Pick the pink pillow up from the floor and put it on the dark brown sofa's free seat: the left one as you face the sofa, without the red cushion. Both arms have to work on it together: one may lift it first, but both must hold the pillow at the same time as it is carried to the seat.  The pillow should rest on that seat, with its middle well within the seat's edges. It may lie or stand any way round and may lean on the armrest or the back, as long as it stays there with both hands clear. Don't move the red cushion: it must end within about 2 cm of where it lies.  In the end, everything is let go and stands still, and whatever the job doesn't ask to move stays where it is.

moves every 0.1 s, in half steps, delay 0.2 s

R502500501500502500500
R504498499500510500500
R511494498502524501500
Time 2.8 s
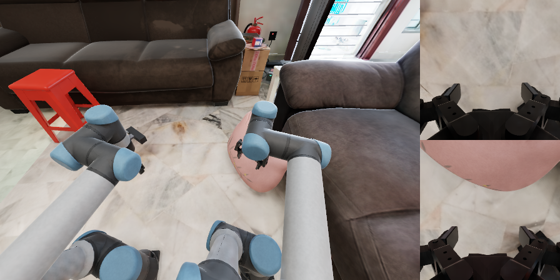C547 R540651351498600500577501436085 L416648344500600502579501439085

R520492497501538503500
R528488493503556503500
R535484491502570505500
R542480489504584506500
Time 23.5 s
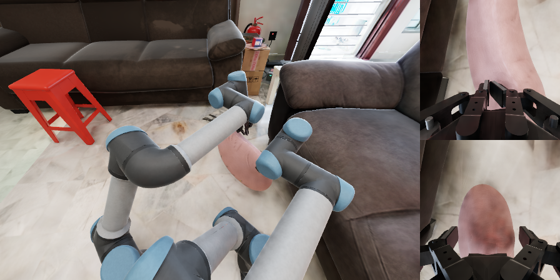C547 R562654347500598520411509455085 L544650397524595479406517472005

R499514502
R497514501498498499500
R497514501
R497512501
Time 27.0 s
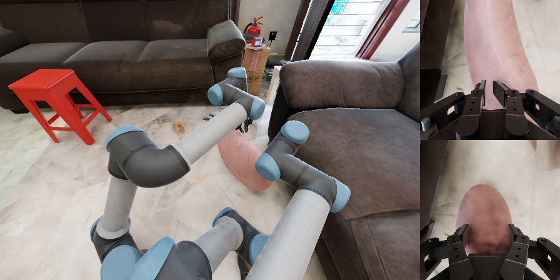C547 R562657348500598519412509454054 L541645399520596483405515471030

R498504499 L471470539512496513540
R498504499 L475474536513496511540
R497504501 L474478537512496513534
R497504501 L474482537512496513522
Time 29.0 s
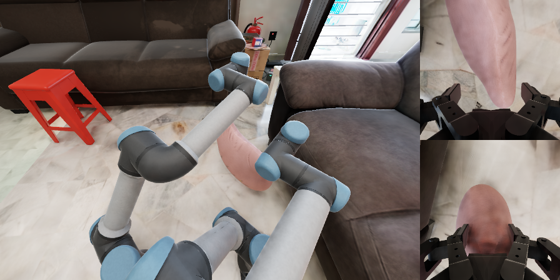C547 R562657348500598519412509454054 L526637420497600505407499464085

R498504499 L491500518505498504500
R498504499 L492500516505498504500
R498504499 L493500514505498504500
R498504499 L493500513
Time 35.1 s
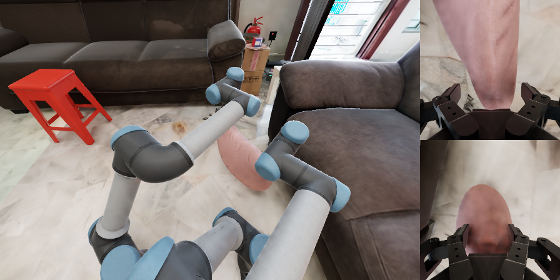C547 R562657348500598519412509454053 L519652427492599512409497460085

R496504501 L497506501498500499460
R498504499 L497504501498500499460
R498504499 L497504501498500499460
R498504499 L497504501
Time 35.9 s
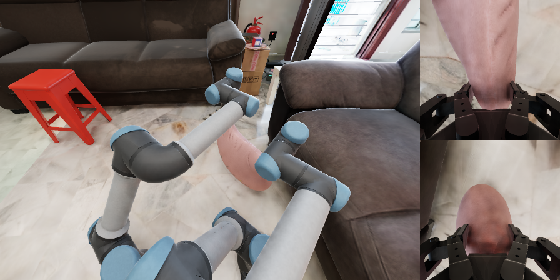C547 R562657348500598520412509454053 L519653427492599512409498460047

R498504499 L501504498500500500460
R498504499 L501504498
R498504499 L501504498
R498504499 L501504498
R498504499 L501504498
R498504499 L501504498
R498504499 L501504498
R498504499 L501504498
R498504499 L501504498
R498504499 L501504498
R498504499 L501504498
R498504499 L501504498
R498504499 L501504498
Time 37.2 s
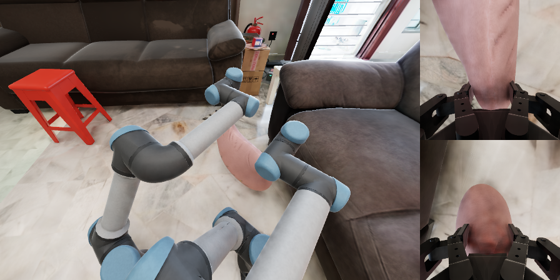C547 R561656348501598519412510454053 L519652427493599512409499460047

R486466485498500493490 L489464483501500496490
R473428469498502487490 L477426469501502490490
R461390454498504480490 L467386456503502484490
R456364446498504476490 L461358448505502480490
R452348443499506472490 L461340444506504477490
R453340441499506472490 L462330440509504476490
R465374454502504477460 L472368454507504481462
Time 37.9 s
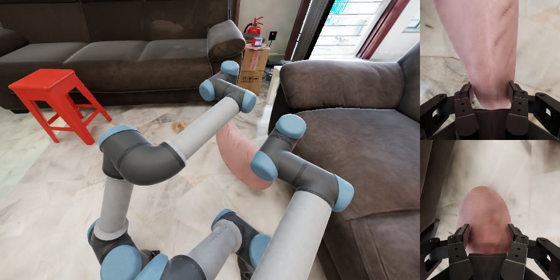C547 R557644343508598519412516455046 L515640422499599513408505460038

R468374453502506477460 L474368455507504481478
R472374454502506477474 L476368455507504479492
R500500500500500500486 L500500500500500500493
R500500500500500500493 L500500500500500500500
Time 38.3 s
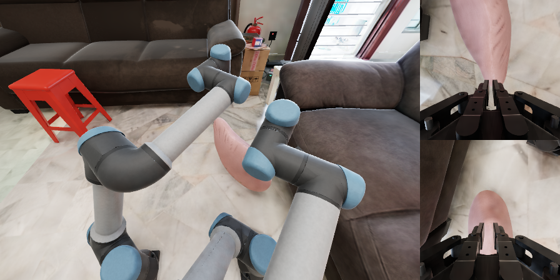C547 R553627337519596519413525457007 L512623416508598516409514462003

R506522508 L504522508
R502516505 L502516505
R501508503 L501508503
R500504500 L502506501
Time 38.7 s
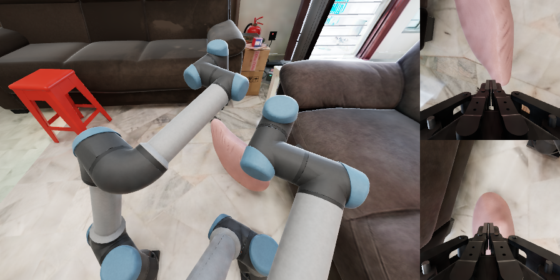C547 R553627337519596519413525457001 L511622416509598516409514462001

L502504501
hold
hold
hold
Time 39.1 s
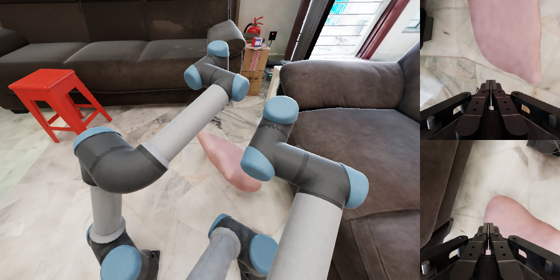C547 R553627337519596519413525457001 L511623417508598516409514462001

hold
hold
hold
hold
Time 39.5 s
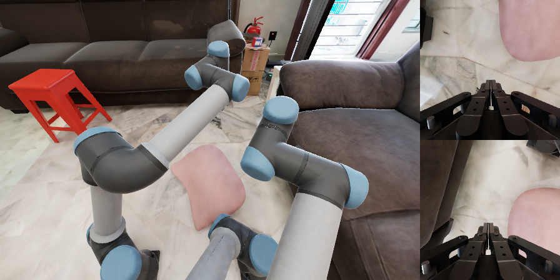C547 R553627337519596519413525457001 L512623416508598516409514462001

hold
hold
hold
hold
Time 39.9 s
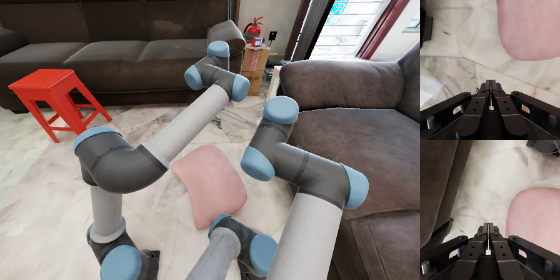C547 R553628337519596518413525457001 L512623416508598516409514462001

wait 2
L483510507496494499499
L436540526487476500499
L361586550475448499499
L272638569460414500499
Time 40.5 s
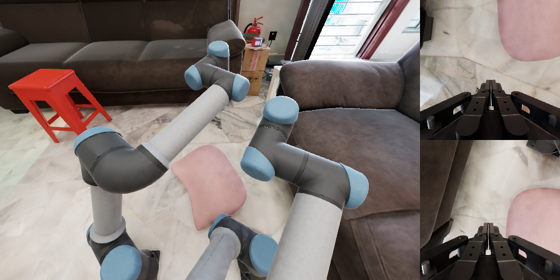C547 R553628337519596518413525457001 L509624418508599515410513459001

L295624559464424500499
L229658557453398500499
L290620536464422500499
L224652525451396500499
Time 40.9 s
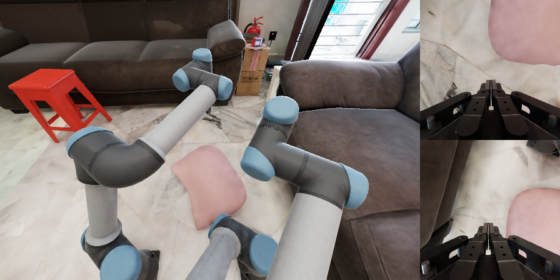C547 R553628337519596518413525457001 L488637425505600503425506434001

L283618512462420499499
L216650492449392499499
L279616487460416499499
L221642462448390498499
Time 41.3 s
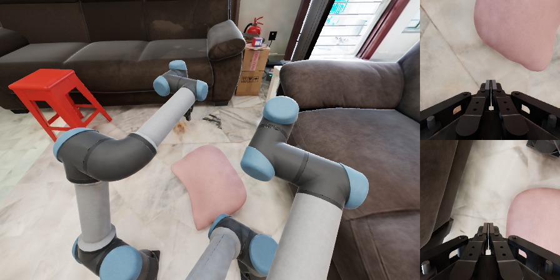C547 R553628337519596518413525457001 L459653428507599488455493411001

L286608464458414498499
L241628435448392496499
L303598445460418499499
L274612420452402498499
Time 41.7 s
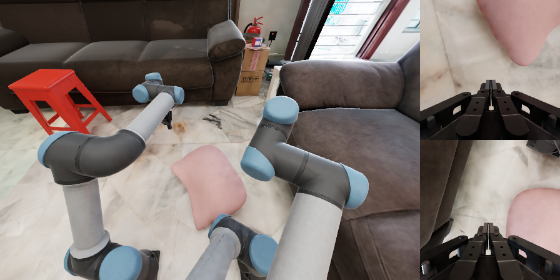C547 R553628337519596518413525457001 L429668425516595474493475403001

L332584434463426497499
L318590416457416495499
L328584411457418495499
L355572419463430495499
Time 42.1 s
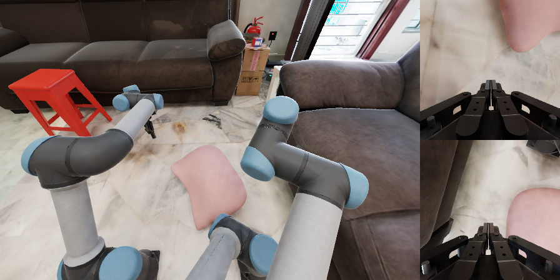C547 R553628337519596518413525457001 L405680417528590466527459413001

L395552437472448496499
L436532460482468498499
L466518477490482499499
L483510488494492500499
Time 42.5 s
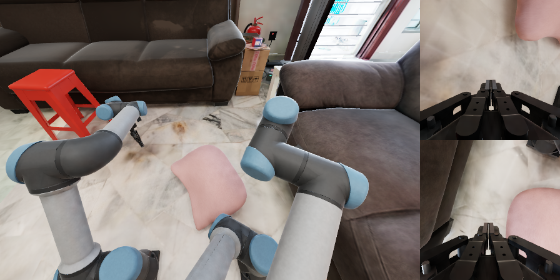C547 R553628337519596518413525457001 L388688408540584463548447430001

L492506493
L496504494
L497504497
hold
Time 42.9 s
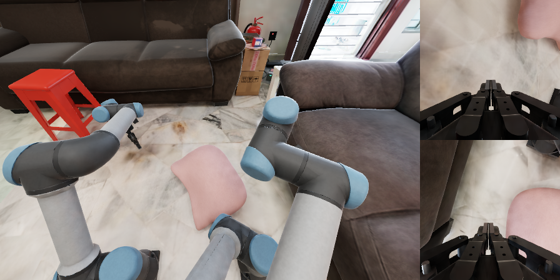C547 R553628337519596518413525457001 L387689407541583462550445433001

hold
hold
hold
hold
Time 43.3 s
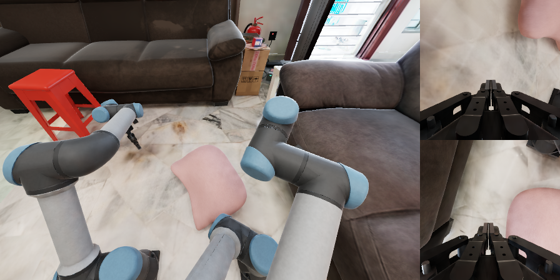C547 R553628337519596518413525457001 L387689406541583462550445433001

hold
L513502500498500493540
L525506501494500487540
L536510500490498481540
L540510501488498479540
L544510501487498478540
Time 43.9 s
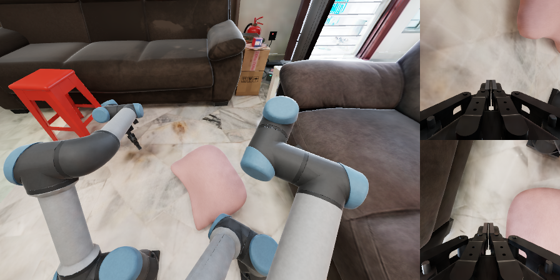C547 R553628337519596518413525457001 L388690406543581461548442434011

L546510502485498476540
L548512502485500476540
L549512500483500475540
L551512501483500475538
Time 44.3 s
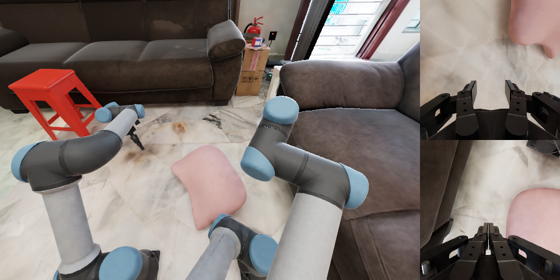C547 R553628337519596518413525457001 L394691406552573456542433439053

L551512501483500475525
L551512501485498476510
L549512500485498476500
L549514498485498476500
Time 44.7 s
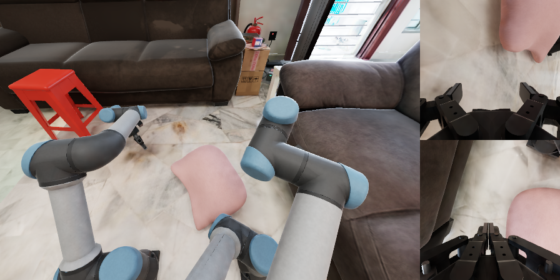C547 R553627337519596519413525457001 L399693406558565451536426443084

L549514498485498476500
L547512500487498478500
L547512500488500479500
L547512500488500481500
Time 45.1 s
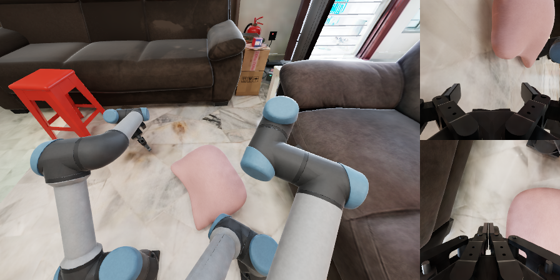C547 R553627337519596519413525457001 L404695405564556448529419448085

L547514498488500479500
L549514498487498478500
L543512498490498481500
L543512498489498483500
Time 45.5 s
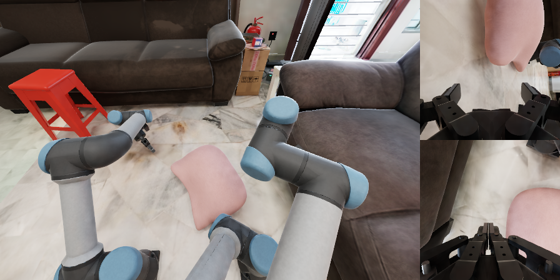C547 R553627337519596519413525457001 L409697405569548445522415453085

L543514498489498483500
L544514496489500483500
L546516495488500481500
L542514496489500483500
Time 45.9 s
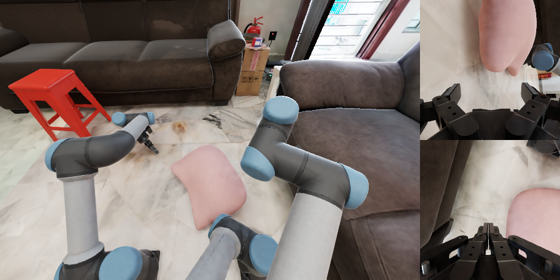C547 R553627337519596519413525457001 L414698404572540444516411457085

L542514496491500484500
L543514494491498484500
L543516492491498484500
L543516492491498484500
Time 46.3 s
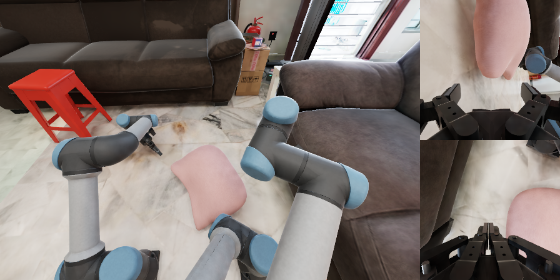C547 R553627337519596519413525457001 L419700403575532442510408462085

L544518490492500487500
L541518491492500487500
L535514491493500489500
L531514492494500492500
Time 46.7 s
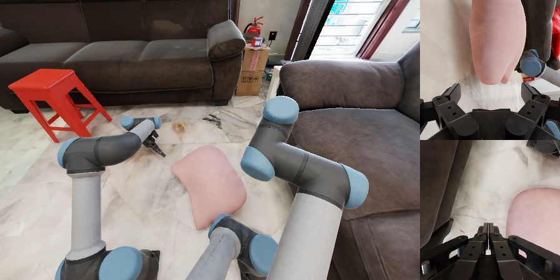C547 R553627337519596519413525457001 L424702402577525441504406465085

L529514491496500494500
L527514490496500494500
L525512490
L522512491
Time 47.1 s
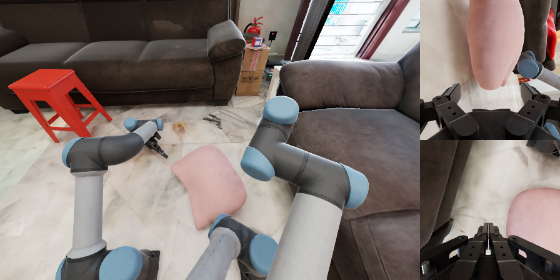C547 R553627337519596519413525457001 L427704401578522441501406467085

L520510490
L520510492499498497500
L517510493
L517508493499498497500
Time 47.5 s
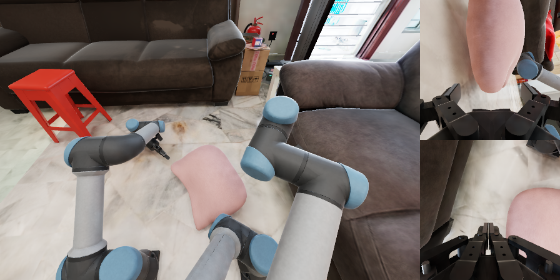C547 R553627337519596519413525457001 L430705400578520440500405468085

L515504495
L514504496
L514502496499500497500
L511502498
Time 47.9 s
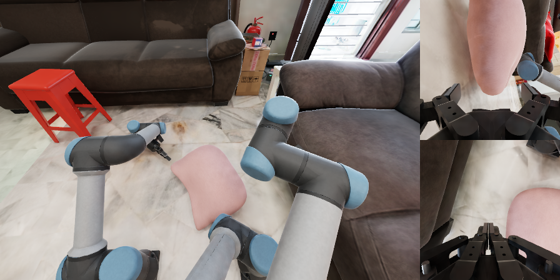C547 R553627337519596519413525457001 L431707399578519441499405469085

L511502498
L510502497
L510502497
L510504497
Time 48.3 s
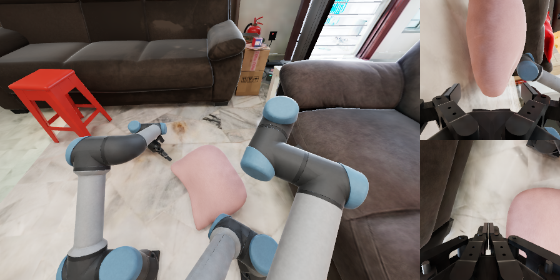C547 R553627337519596519413525457001 L432707398578518441498405469085

L510504497
L510502497499500497500
L510502497
L510502497
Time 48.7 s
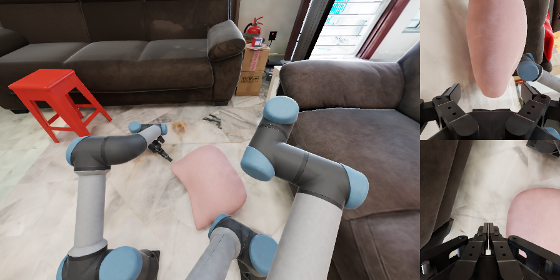C547 R553627337519596519413525457001 L433708398578518441498405469085

L511502498
L510504497
L509502499
L506502500
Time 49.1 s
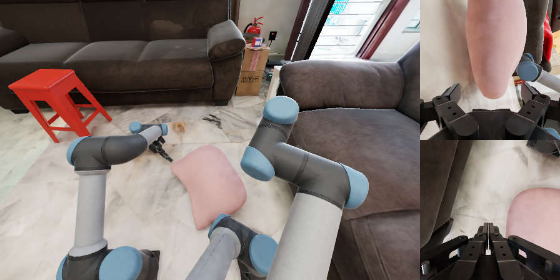C547 R553627337519596519413525457001 L434708398578517440497405470085

L504502499
L504500501
hold
hold
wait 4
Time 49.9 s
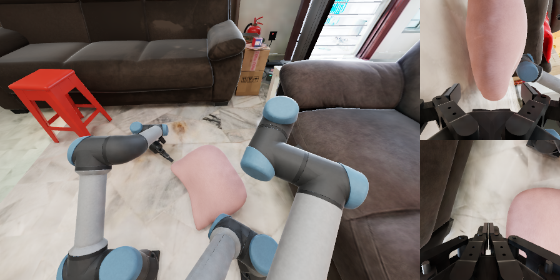C547 R553627337519596519413525457001 L435708397579517440497405470085

hold
L509502493
L518504485
L527506478
L530504475498500499500
L533502473
L530500475
L527500478
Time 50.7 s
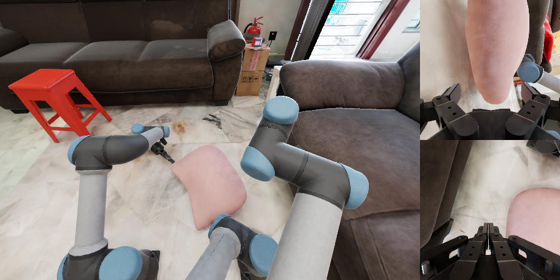C547 R553627337519596519413525457001 L438709395579516440497405470085

L526500480
L524498481
L523498483
L521498484
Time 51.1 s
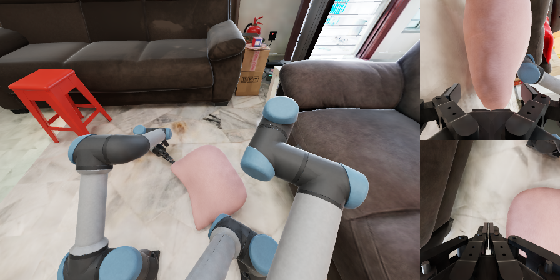C547 R553627337519596519413525457001 L442710392579515440497404471085

L517496487
L515496488
L514496490
L514496490
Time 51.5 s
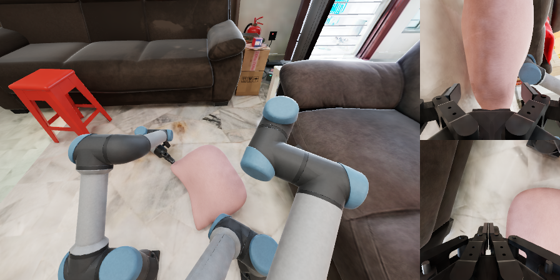C547 R553627337519596519413525457001 L444711390579515440497404471085

L512496491
L512496491
L509496493
L509496493
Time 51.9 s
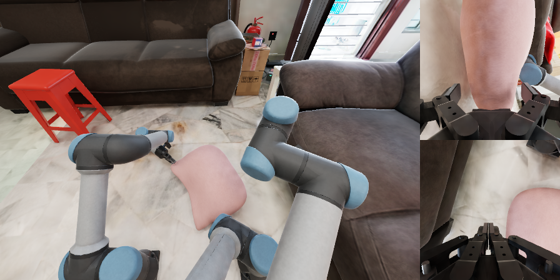C547 R553627337519596519413525457001 L445711389579515440497404471085

L508496494
L508494494
L508494494
L506494496
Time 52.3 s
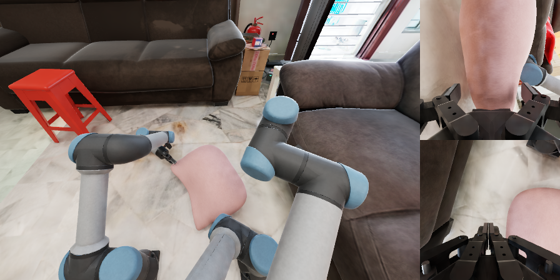C547 R553627337519596519413525457001 L446711388579515440497404471085

L506494496
L506496496
L506496496
L506496496
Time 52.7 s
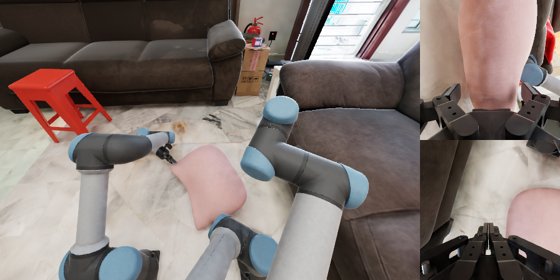C547 R553627337519596519413525457001 L447711388579515440497404471085

L506496496
L506494496
L506494496500500500460
L503494497500500500460
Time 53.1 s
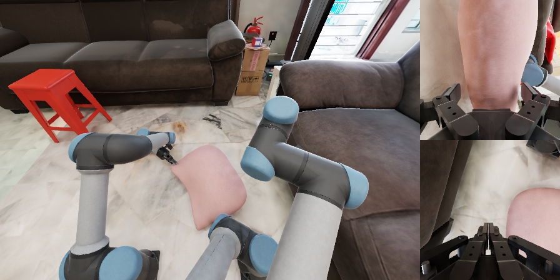C547 R553627337519596519413525457001 L448711387579515440497404471085

L503494499500500500460
L500494500
L500494500500500500460
L500494500500500500460
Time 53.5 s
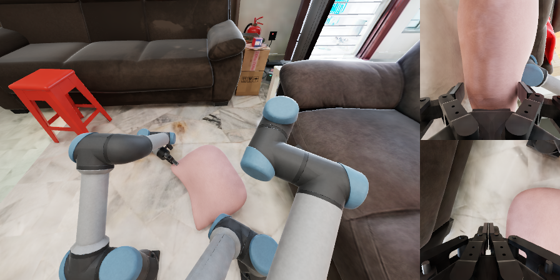C547 R553627337519596519413525457001 L448711387579515440497404471061

L500494500500500500460
L500496500500500500460
hold
hold
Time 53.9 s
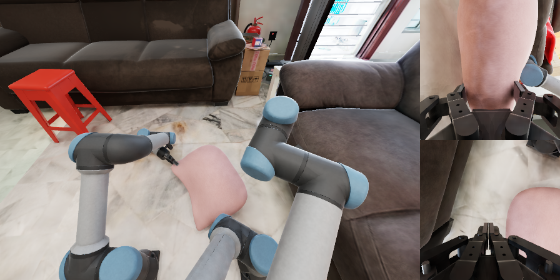C547 R553627337519596519413525457001 L448711387579515440497404471060

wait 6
L501482503502498507490
L502462507505498515490
L503442510506496524490
L504428512507494528490
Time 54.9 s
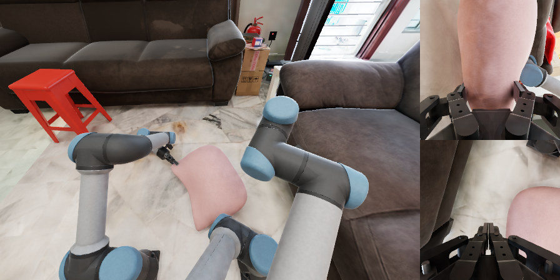C547 R553627337519596519413525457001 L448710387579517440498404471060

L507422511508492531490
L509420512508492532490
L511420510508492532490
L514418509505490534490
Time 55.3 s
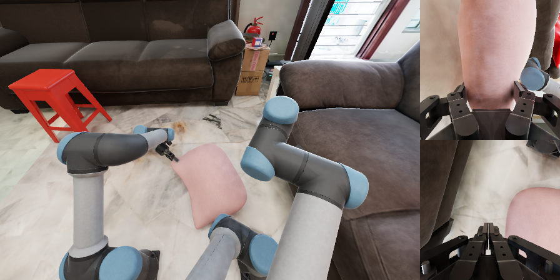C547 R553627337519596519413525457001 L449701388577527443510406468060

L516418508505490534490
L518416509505490534490
L513436505504492525490
L509456503503494516490
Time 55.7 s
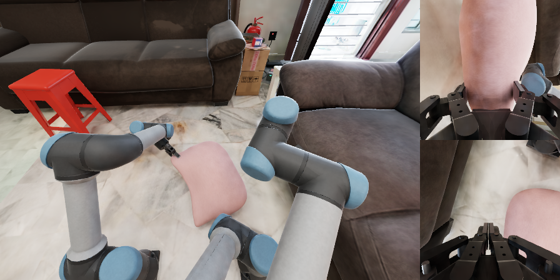C547 R553627337519596519413525457001 L451690389575540447526409467059

L504476501503496510490
L502488501
L499496502
hold
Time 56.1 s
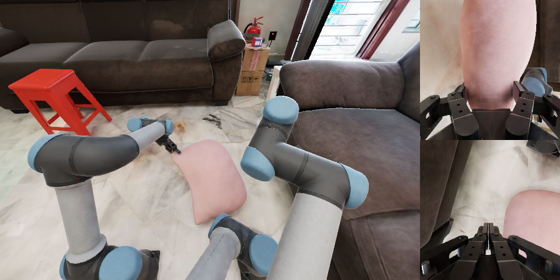C547 R553627337519596519413525457001 L452686390573545449531411467059

hold
hold
hold
hold
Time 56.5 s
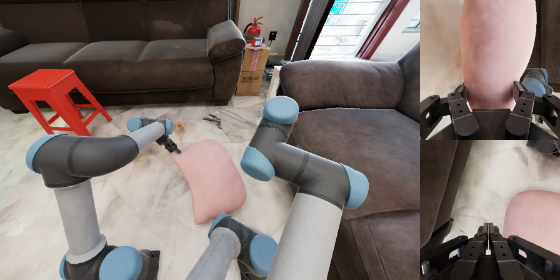C547 R553627337519596519413525457001 L452686390573545449532411466059

L506476502500498506490
L512450502499496515490
L521424505500492523490
L530406506501490528490
L539396510501488534490
L545392510502486537490
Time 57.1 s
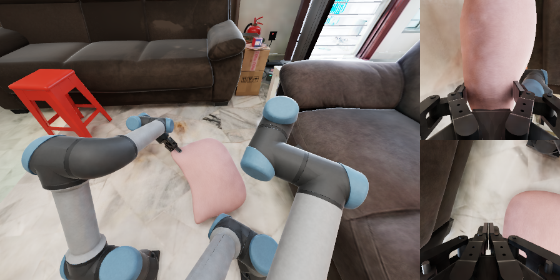C547 R553627337519596519413525457001 L453680390571550451538414467059

L553394512501484539490
L559394514500482540490
L566400517500482540490
L570402518500482540490
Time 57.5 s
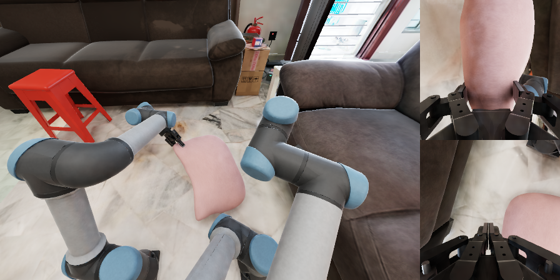C547 R553627337519596519413525457001 L459668391565561455553421469059

L576410520500482540490
L579414522500482540490
L562436516500486530490
L545454512500490519490
